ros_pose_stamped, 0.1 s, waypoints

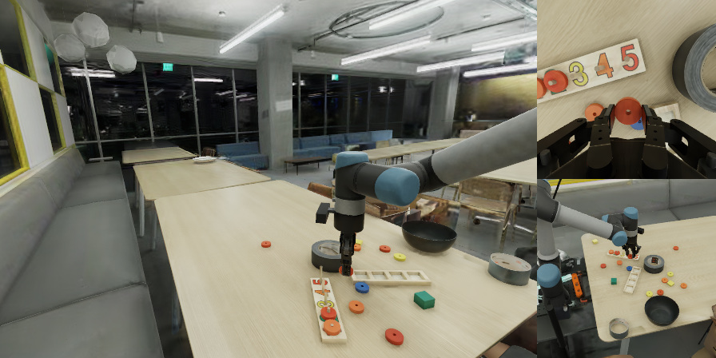R 491 -26 81, 0 0 -100, 42 -91 -1, 34. Camera 195 563 477, 68 -69 -24, -72 -70 -3
pose: {position: {x: 0.4913, y: -0.0261, z: 0.0810}, orientation: {x: -0.976, y: -0.216, z: 0.001, w: 0.002}}
gripper: {position: 0.0335}

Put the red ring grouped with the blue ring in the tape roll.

pose: {position: {x: 0.4920, y: -0.0263, z: 0.0839}, orientation: {x: -0.976, y: -0.218, z: -0.001, w: 0.002}}
gripper: {position: 0.0003}
